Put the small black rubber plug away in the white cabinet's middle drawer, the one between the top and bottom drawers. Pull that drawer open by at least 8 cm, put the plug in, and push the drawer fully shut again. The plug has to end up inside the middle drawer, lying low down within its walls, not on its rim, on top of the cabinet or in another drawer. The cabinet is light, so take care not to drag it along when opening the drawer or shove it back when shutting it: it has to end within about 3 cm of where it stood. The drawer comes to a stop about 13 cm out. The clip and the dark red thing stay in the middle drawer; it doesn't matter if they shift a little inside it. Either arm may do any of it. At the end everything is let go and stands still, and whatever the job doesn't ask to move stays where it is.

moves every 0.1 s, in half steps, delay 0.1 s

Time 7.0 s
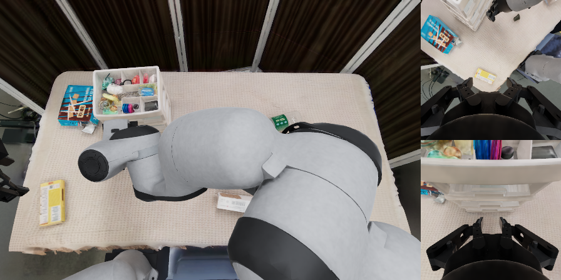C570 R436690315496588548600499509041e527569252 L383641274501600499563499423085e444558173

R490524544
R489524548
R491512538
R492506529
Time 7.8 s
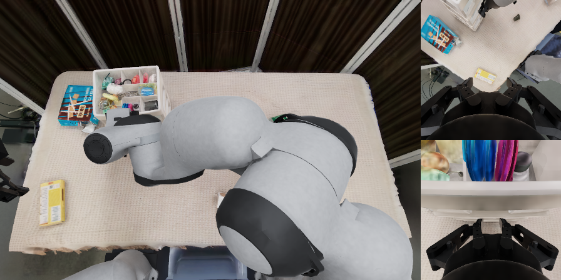C570 R434695326496588548600499509043e525575258 L383641274501600499563499423085e444558173

R501500504500500500519
R498500502500500500511
R499498492500500500511
R501498482500500500511
R502500459500500500511
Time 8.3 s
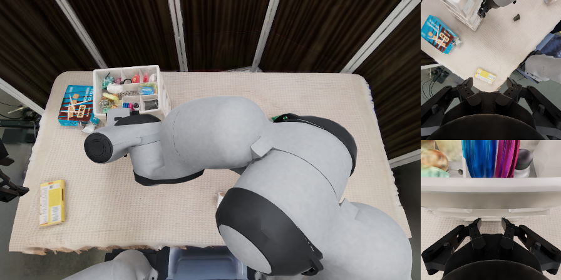C570 R434695326496588548600499509053e525575258 L383641274501600499563499423085e444558173

R504500443500500500511
R505498433502500502511
R506498428500500502511
R506498426500500502511
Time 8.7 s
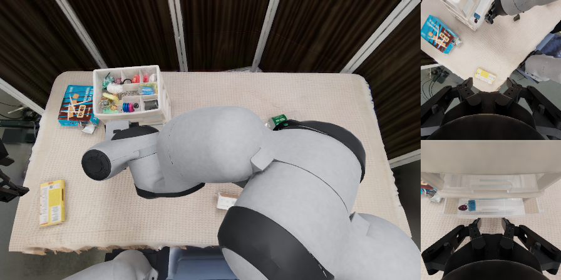C570 R435695315496588548600499509053e525571253 L383641274501600499563499423085e444558173

R506498426500500500511
R503498439502500500511
R503498449502500500511
R501498467500500500511
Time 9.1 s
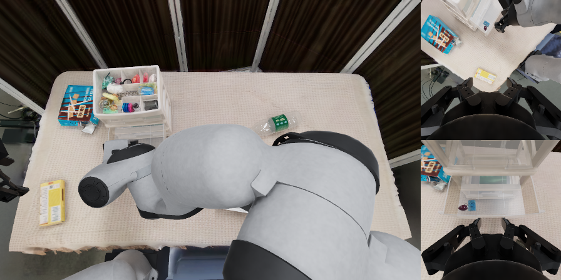C570 R436695301496588548600499508053e525567248 L383641274501600499563499423085e444558173

R501498478500500500511
R501498490500500500496
R501498494
hold
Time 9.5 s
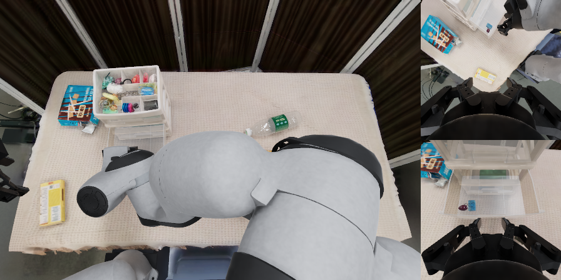C570 R437695298497588548600499508052e525566246 L383641274501600499563499423085e444558173

hold
hold
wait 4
R501498482
R503494465
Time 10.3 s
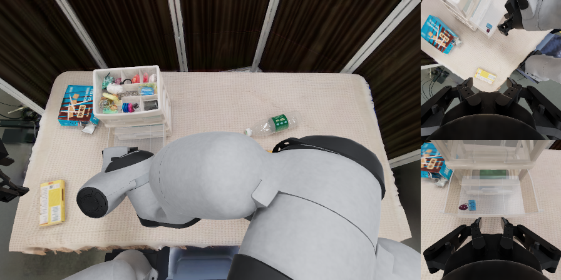C570 R437695297496588548600500508049e526565245 L383641274501600499563499423085e444558173

R520488439493488497500
R534484428489476493500
R557488443480462489500
R568494464476452485500
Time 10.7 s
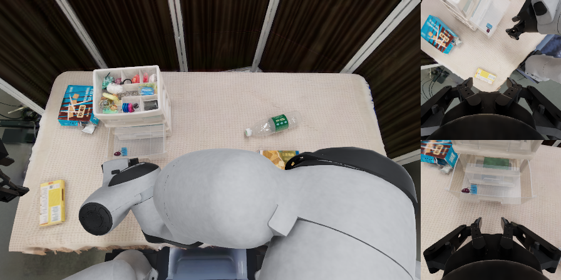C570 R441693285494590543598497521049e530561240 L383641274501600499563499423085e444558173

R565500487472452486500
R540500494480470491500
R534498495482472490500
R521498493489476493500
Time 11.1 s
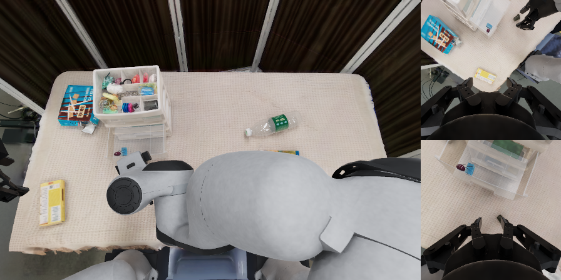C570 R452692282492596526587494549049e538557236 L383641274501600499563499423085e444558173

R541500502485472492500
R529502504489476493500
R537502503480472491500
R525498503489476493500
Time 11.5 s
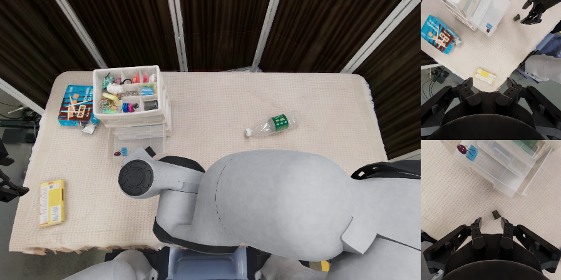C570 R459693282494599516576494565049e541555236 L383641274501600499563499423085e444558173

R533500503485474492500
R539502505482466490500
R537500505480470491500
R525498509487480496500
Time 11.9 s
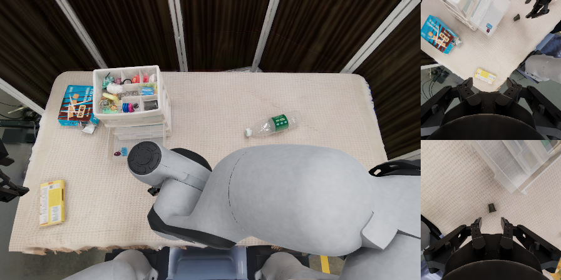C570 R467693283499600504560497580049e544555236 L383641274501600499563499423085e444558173

R508500497494490499500
R499500494
hold
hold
